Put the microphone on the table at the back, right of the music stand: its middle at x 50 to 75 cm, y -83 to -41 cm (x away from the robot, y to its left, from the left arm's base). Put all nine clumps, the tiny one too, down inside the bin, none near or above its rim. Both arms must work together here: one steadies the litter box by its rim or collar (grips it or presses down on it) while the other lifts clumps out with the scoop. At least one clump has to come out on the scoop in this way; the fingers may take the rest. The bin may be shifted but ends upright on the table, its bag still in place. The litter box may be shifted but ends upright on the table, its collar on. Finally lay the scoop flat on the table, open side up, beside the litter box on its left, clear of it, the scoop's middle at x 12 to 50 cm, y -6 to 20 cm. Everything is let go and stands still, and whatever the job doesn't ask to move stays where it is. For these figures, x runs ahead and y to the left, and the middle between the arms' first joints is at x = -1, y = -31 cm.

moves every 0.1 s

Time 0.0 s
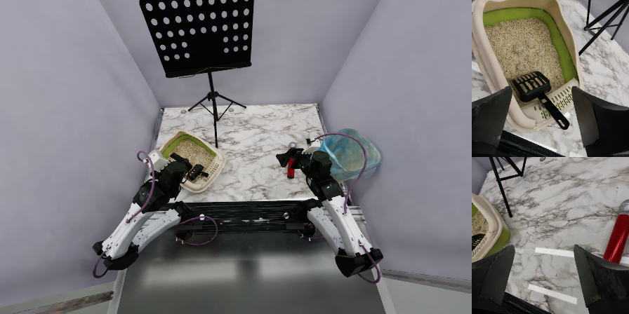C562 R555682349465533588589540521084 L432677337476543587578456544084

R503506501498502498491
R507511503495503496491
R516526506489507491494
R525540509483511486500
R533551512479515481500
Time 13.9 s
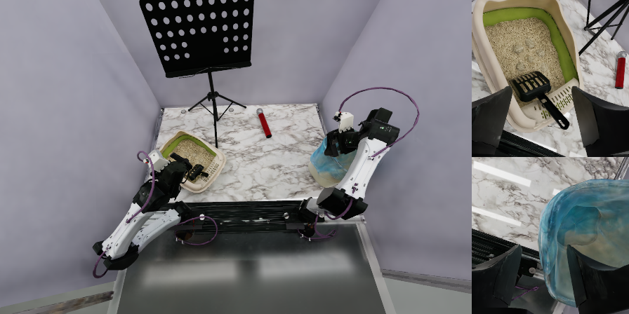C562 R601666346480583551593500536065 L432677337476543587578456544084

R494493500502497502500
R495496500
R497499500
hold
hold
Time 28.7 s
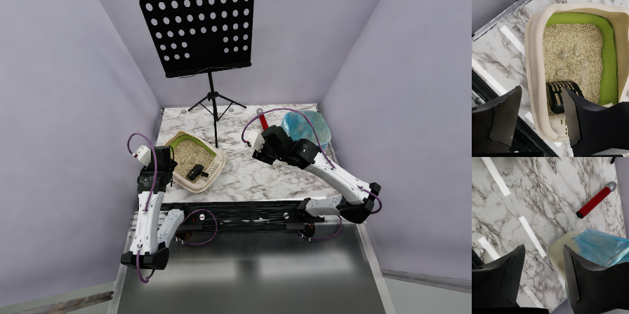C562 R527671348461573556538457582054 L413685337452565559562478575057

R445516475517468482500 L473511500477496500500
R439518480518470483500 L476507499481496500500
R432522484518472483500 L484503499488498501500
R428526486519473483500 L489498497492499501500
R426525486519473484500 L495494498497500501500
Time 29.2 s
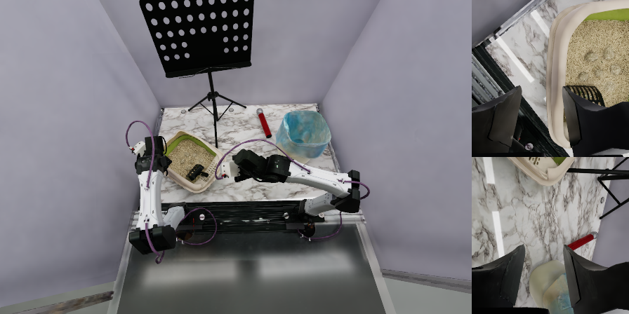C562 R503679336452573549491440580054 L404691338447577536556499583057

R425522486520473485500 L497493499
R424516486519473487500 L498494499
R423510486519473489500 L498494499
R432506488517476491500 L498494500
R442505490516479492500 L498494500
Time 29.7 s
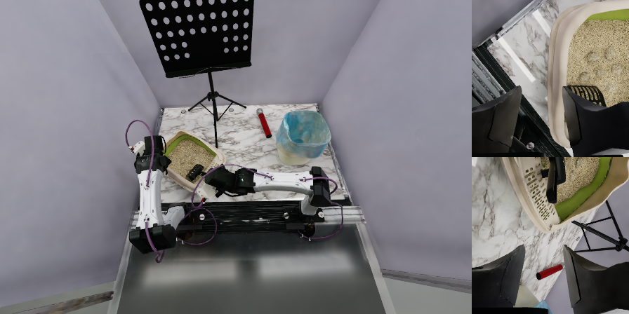C562 R475690328449574544454433559054 L404690337447577535556501583057

R460503494513484494500 L499494500
R472500496510488495500 L499497500
R484497499507493497500
R489495500505496499500
R493497500504498499500
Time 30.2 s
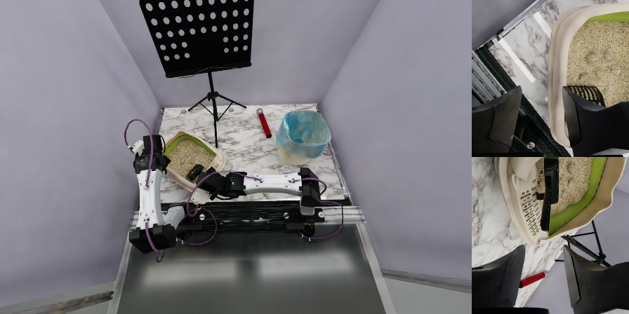C562 R465692327446573542443432546054 L403689337447577535556501583057

R495498499503499499500
R495499499503499499500
R495499499503499499500
R496499499
R498500500
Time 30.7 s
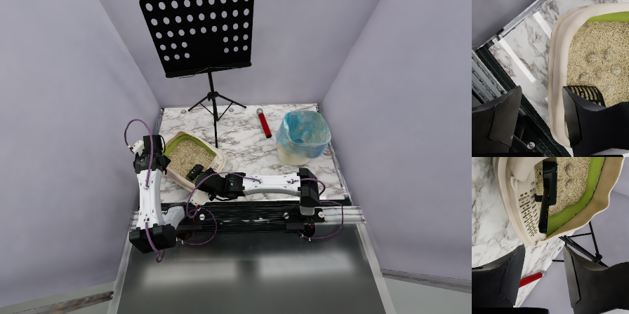C562 R464691326446572543442431543054 L403689337447577535556501583057

hold
hold
hold
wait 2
R498504502
R496508504
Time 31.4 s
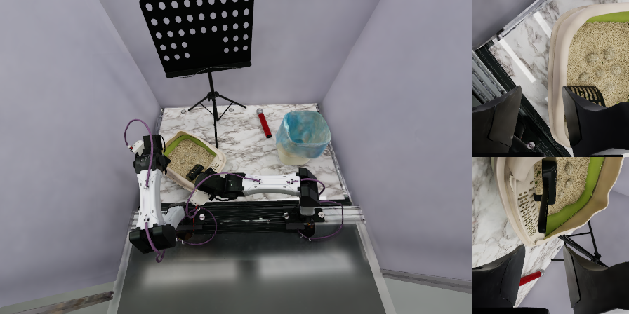C562 R464691326447572544442431543054 L403689337447577535556501583057

R489519508
R484529513
R482535516
R481536517
R484529516
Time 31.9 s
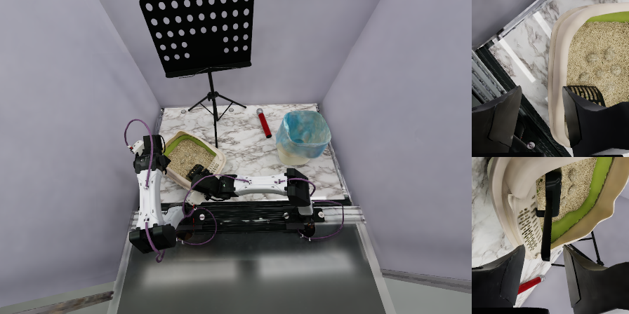C562 R458701330448572545441431542054 L403689337447577535556501583057

R485523513
R489515509
R491509506498499502500
R493503504498499502500
R495500503498499503500
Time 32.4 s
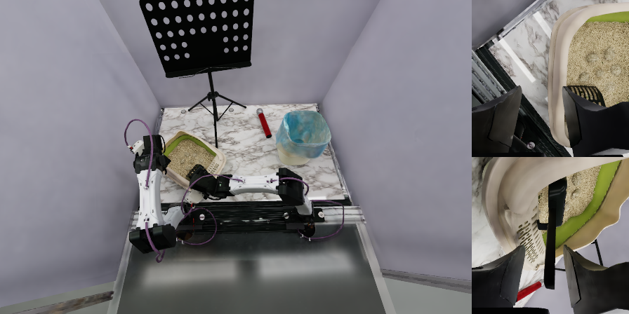C562 R455707332448573545441431542054 L403689337447577535556501583057

R497500503
R499502502
R500503502
R501503502
R502503502
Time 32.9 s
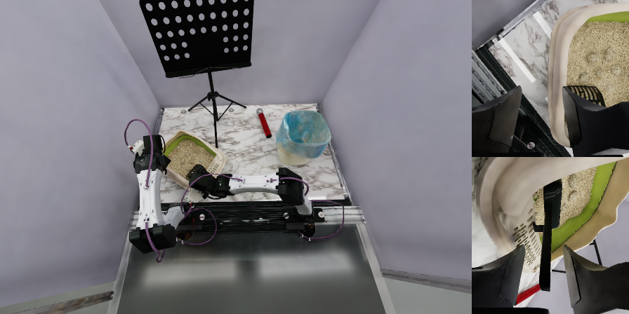C562 R454706333446571544442430542054 L403689337447577535556501583057

R502503501
R502503499
R502503498
R502502499
hold
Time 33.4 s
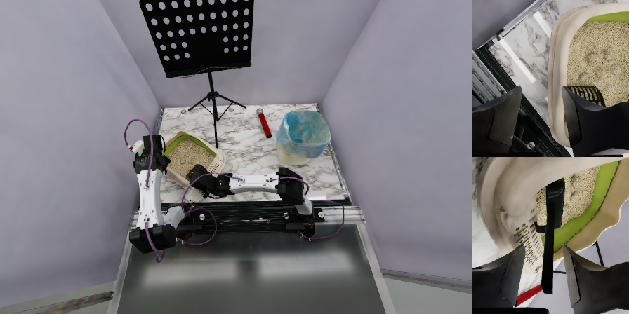C562 R454707333446572543442431543054 L403689337447577535556501583057

hold
hold
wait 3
R501499500500500500460
R500499500500500500460
R500499499500500500460
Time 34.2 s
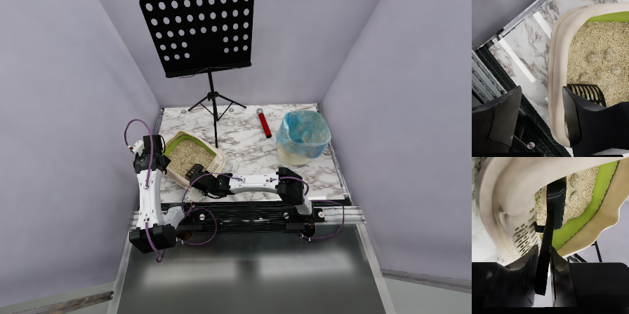C562 R454707333446572544442430542016 L403689337447577535556501583057

R501499499500500499484
R504502499499501498488
R505502500499501497489
R505503499499501497489
R504502499
R504503499
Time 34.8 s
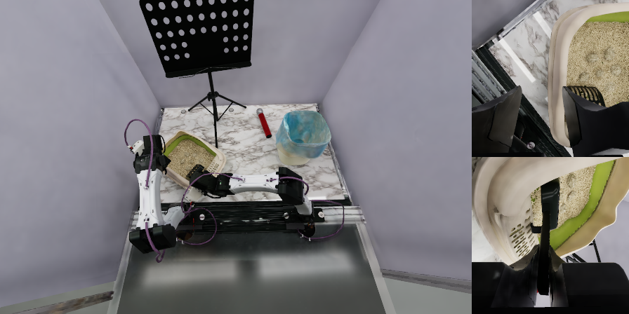C562 R453706334445571544443430542012 L403689337447577535556501583057

R504503499
R503503499
R502503499
R502503500
R502499500
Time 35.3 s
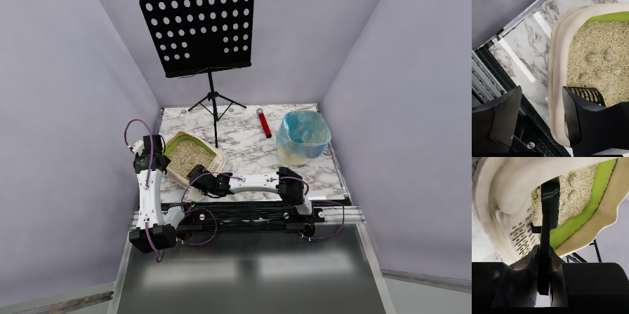C562 R454706334446572544442430543012 L403689337447577535556501583057

R502494500
R502481499499500500490
R501469499499501502490
R509456498494508512490
R514445498490515524490
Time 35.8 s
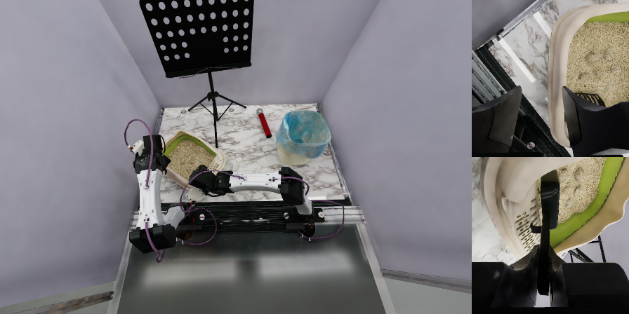C562 R458703333451576543441435548012 L403689338447577535556501583057

R521434498485523536490
R523428498482529545490
R520435503478534548490 L501502501497500496500
R514444508476537550490 L503504502495500493500
R508456515473538548490 L506508505490500484500
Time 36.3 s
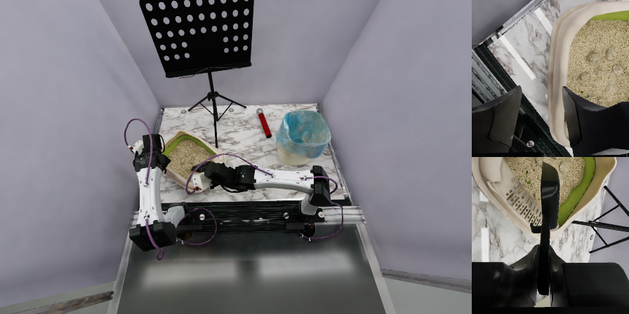C562 R470686331440566546484434574012 L403690338448579533555501584057

R506463518471539546490 L511509507486501477500
R504464521470539546490 L514510508483502471500
R504463521470539546490 L518513507481503467500
R505462520471539547490 L520517503482504469500
R505461520471539547490 L521518500485504472500
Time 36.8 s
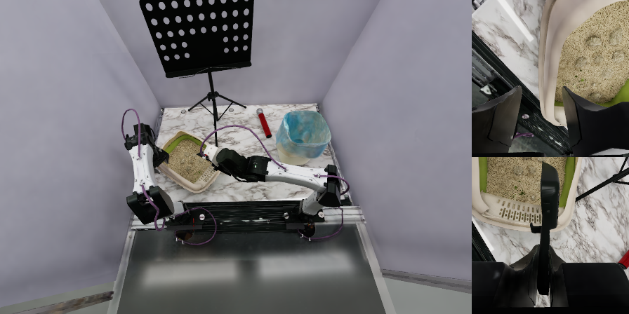C562 R479679338441560555550475582012 L404697343477597512553502585057

R512462518471538546490 L520521496490504480500
R519464518470537546490 L516522496494503486500
R536468514470534545490 L511521496497503492500
R549469510471532545490 L508525495497502494500
R560471505471529545490 L505520497498502496500
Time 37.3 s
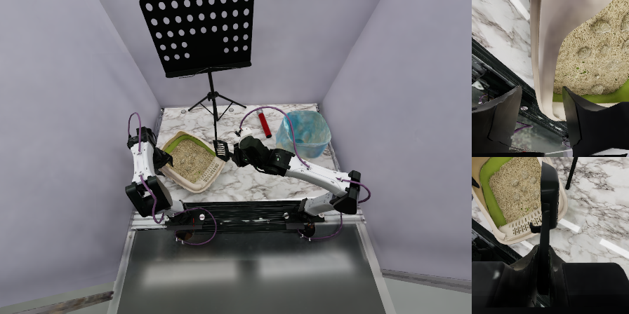C562 R494674343444557561582524552012 L407705343489599506555501584057

R564470503472528546490 L504515498499501497500
R565472502472526545490 L503509499
R564475502472524544490 L503505498
R561478501473522542490 L504503497498501498500
R558481500473519541490 L504503495498501498500
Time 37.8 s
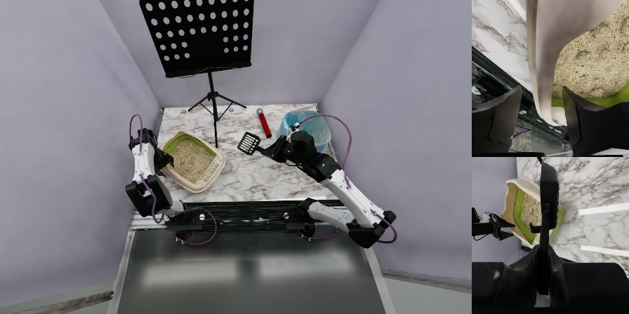C562 R531666346447552567565576492012 L407708344490599507555500584057

R547483498477514536490 L504503495497501497500
R537485497481509532490 L504503494497501497500
R518487496488502524490 L504502495497501498500
R506488495493497519490 L504501495498501498500
R496489497499493512490 L503501495
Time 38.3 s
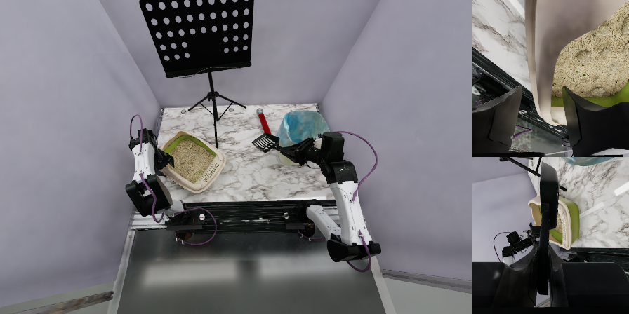C562 R548664344446551567532586460012 L408709343491599506555500583057

R493489500504493507490 L503500496
R493489504507494504490 L502500497
R494489507508495502490 L501499498
R495490508508496501490
R496490509508496501490
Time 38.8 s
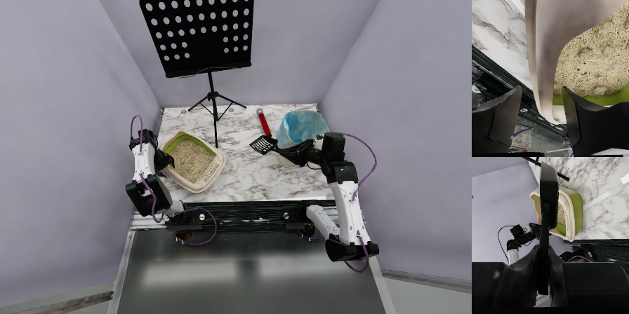C562 R547663342441550563530586459012 L408709342492600505556500583057

R497490509508497500490
R498491510508498500490
R499492509508499499490
R500493508507499499490
R501495506506500499490
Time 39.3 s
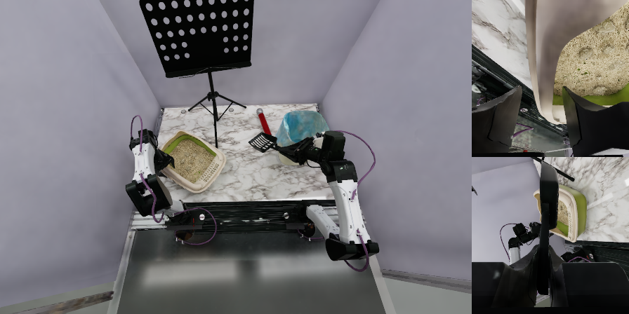C562 R546662344440547564529588463012 L408709342492600505556500583057

R501497504504500499490
hold
hold
hold
hold
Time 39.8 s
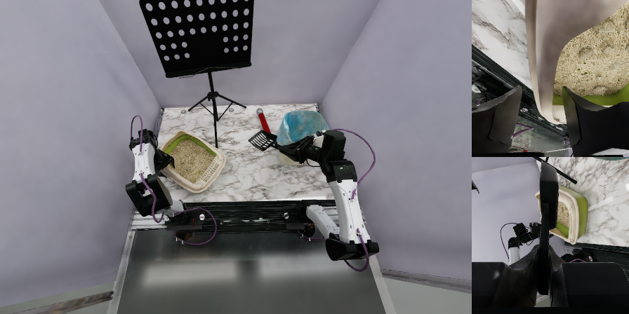C562 R546661345440545566530589467012 L408709342492600505556500583057

hold
L499499501500500500460
L499499501500500500460
L500499500500500500460
L498500499499500501481
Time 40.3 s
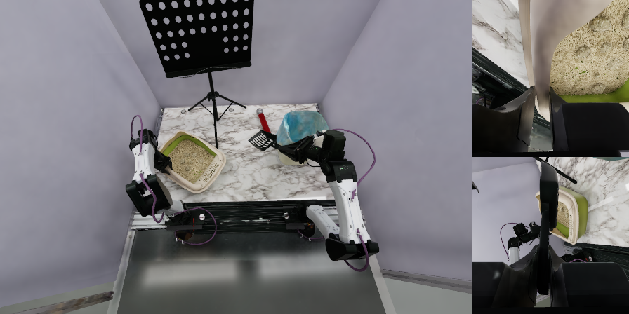C562 R546661345440545566530589467012 L409709343493600506556499583018

L498500499499499501482
L498500499499499501483
L498500500499499501483
L498500500
L499500500
L498500499
L499500500
L510500494
L522500489
L535500482
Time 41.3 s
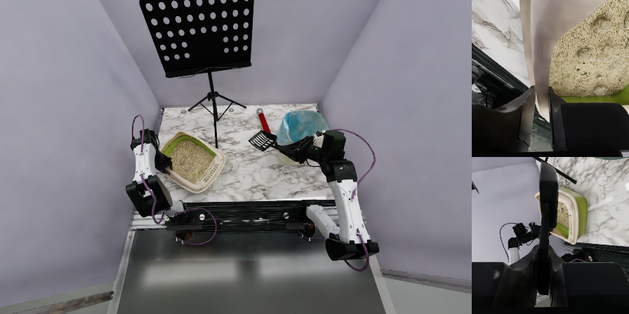C562 R546661345440545566530589466012 L410709342489599505555502583017

L548500477
L557500474500500495490
L561500474500500493490
L558501477501500492490
L555501479501499492490
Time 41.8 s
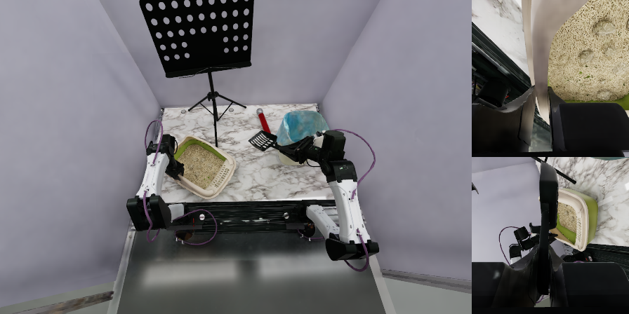C562 R546661345440546566530589466012 L425708333483599505556505583017

L541501487501499491490
L528501493501498491490
L518500498501498491490
L515500500502499491490
L515500500502499491490
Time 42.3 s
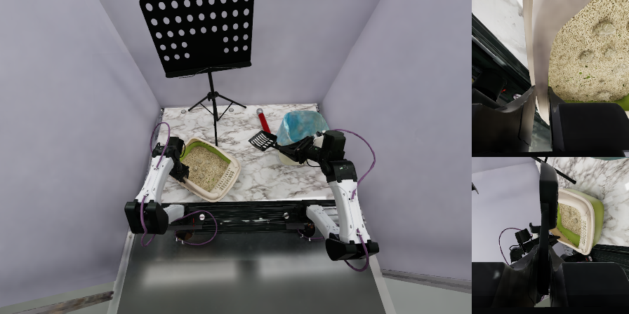C562 R546661345440546566530589466012 L430708330483598504555506583016

L515500501502499491490
L515500501501500491490
L514500501501500491490
L514500502501500492490
L513500501501500492490
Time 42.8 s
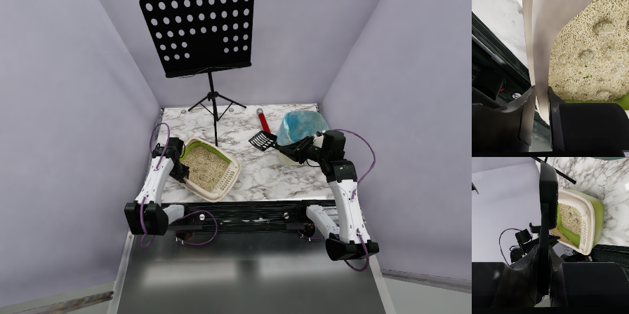C562 R546661345440546566530589466012 L431708329485599504554505584016

L512500501500501493490
L510500502501501494490
L508500502501501495490
L506500503501501496490
L504500503
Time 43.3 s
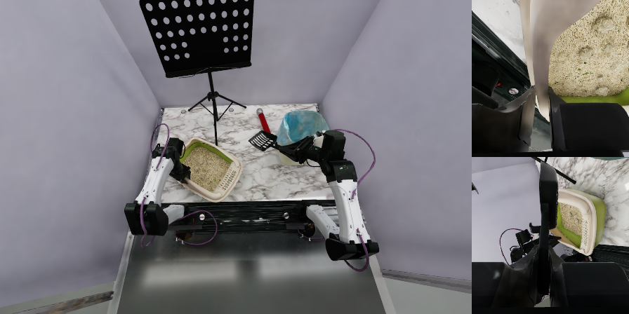C562 R546661345440546566530589466012 L433709329490599503554503584017

L502500504
L500500504
L498500504
L498500504
L498500504
L498500504
L498500504501501502540
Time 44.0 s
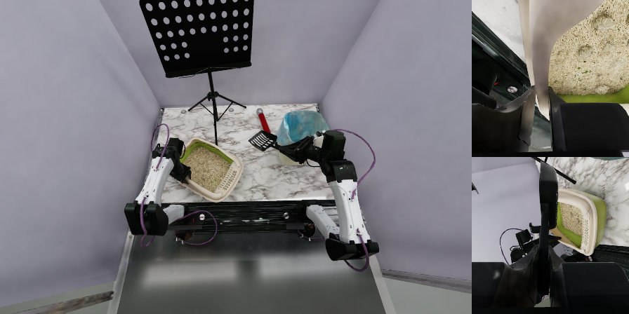C562 R546661345440546566530589466012 L434709329492600503554502584017

L498500504501501502540
L497500503501501502536
L489500496498500507500
L486501492496500509500
L486501491496499509500
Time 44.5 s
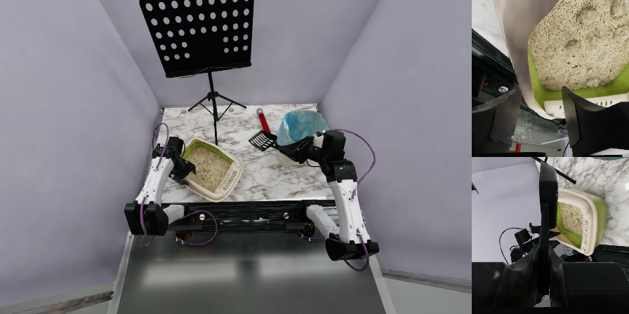C562 R546661345440546566530589466012 L437708332499600508555494583056

L487501492496499508500
L488501494497499508500
L490500495498499506500
L493495497499499504500
L496489499
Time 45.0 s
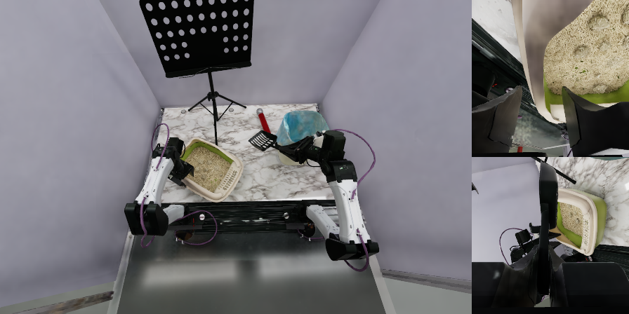C562 R546661345440546566530589466012 L434708330492600505555500584056

L499475501
L500464502501501500500
L501464504503509499500
L502470505503517498500
L504485508506531497500
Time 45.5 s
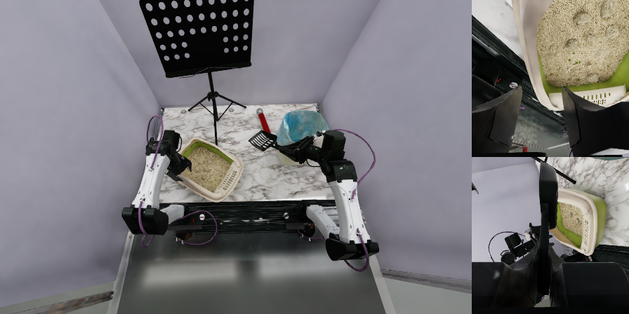C562 R546661345440546566530589466012 L434696332492599512562496579056

L506494514509541496500
L508500520513549494500
L510500527517554492500
L511501530519556491500
L511502531520557491500
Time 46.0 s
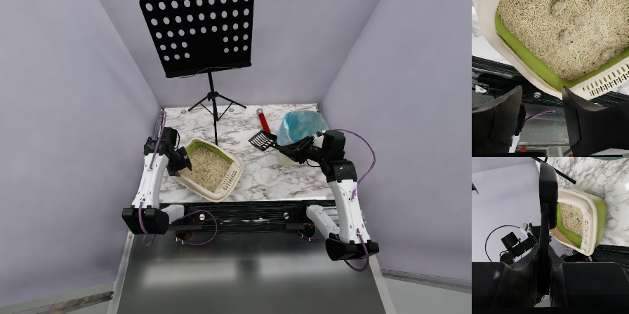C562 R546661345440546566530589466012 L434695337505597523593487534056

L512503531521558491500
L513504531521559490500
L514505532520560490500
L515505532520560489500
L516503532521560489500
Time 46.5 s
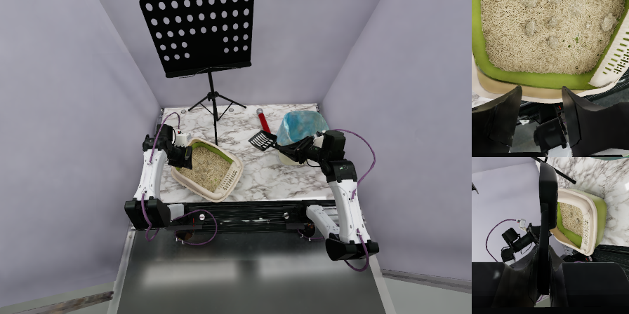C562 R546661345440546566530589466012 L436697344530592525592478468056

L515498533524560488500
L515493534526560487500
L516492532526560486500
L517493528523559486500
L517494524522558486500
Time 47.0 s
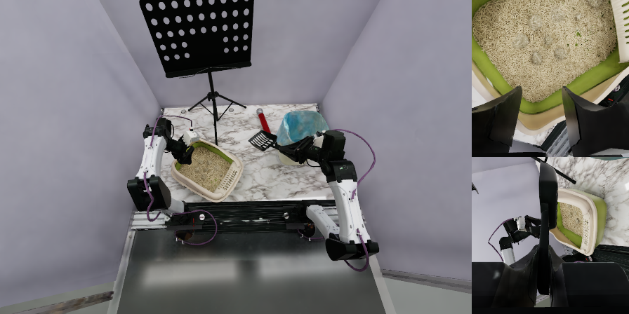C562 R546661345440546566530589466012 L437698355552584513547485413056

L516493519519551486500
L515493515517544486500
L514492509513533487500
L513492505510524488500
L512493501506514489500
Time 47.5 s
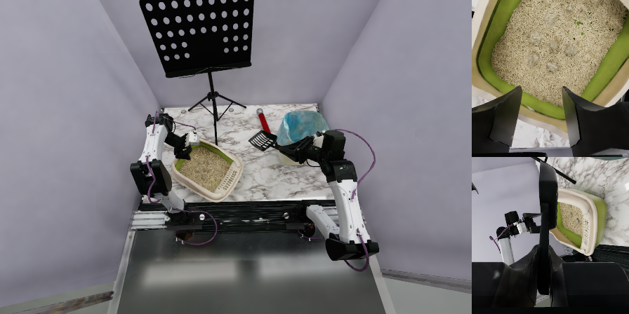C562 R546661345440546566530589466012 L438698361559580498501496400056

L511493500504507490500
L510494500502502490500
L510494501501500491500
L510494502500499491500
L509494501500499491500
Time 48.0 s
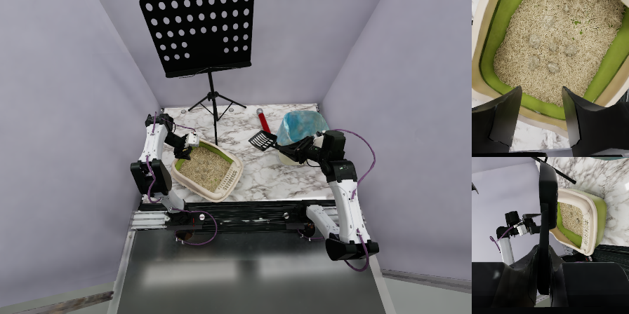C562 R546661345440546566530589466012 L439698361561579496495499400056

L508495502500498492500
L507496502500498493500
L506497501500499495500
L504498501500499497500
hold
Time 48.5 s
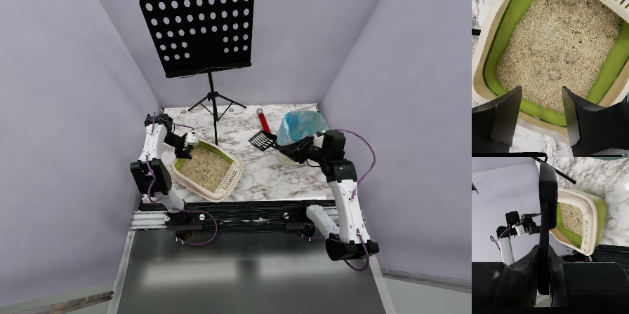C562 R546661345440546566530589466012 L441697361566575497497499400056

hold
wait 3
L504504498500501501500
L509508497
L524517493500502499500
L536526488499503498500
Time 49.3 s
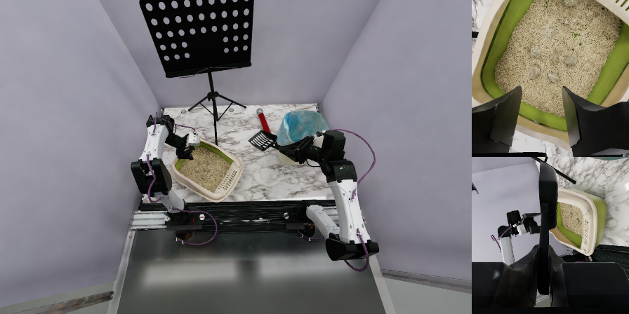C562 R546661345440546566530589466012 L444700360567574495496497400056

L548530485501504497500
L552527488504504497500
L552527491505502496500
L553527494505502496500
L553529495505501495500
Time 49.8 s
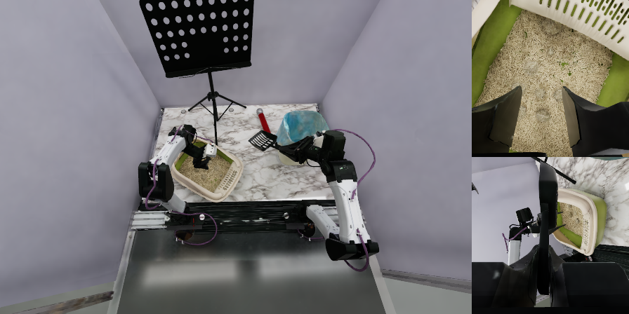C562 R546661345440546566530589466012 L463712351568572486487494401056

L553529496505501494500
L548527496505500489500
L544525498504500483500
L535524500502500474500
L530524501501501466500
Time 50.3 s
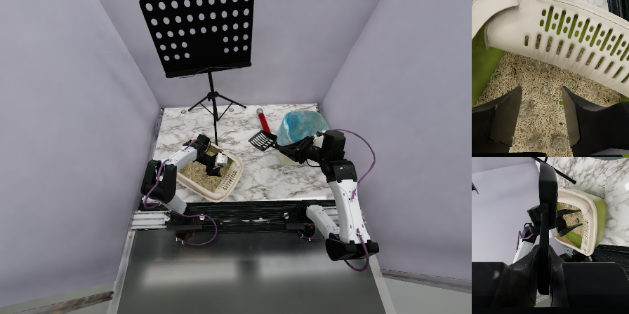C562 R546661345440546566530589466012 L477723346575564484484494402056

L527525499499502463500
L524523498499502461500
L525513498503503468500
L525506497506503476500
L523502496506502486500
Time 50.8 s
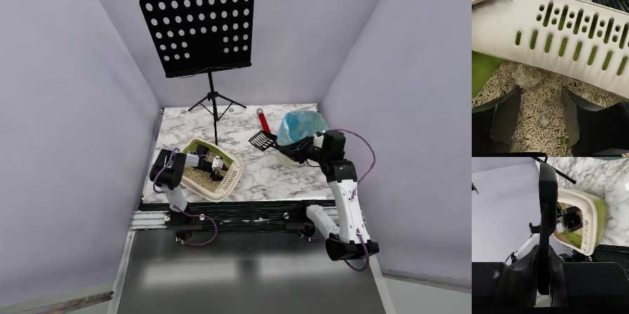C562 R546661345440546566530589466012 L485734344594530481482495402056

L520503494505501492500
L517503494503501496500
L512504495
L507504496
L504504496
